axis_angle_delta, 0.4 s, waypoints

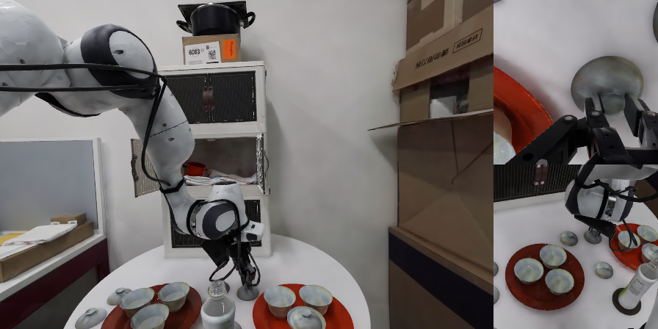R 630 -124 33, 15 -12 -98, 63 78 0, 26. Camera 25 -382 459, 92 37 -6, 37 -93 -4

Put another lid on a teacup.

position: -0.1 -0.4 4.7; rotation: -0.12 -0.07 0.99 0.7; gripper: 0.0
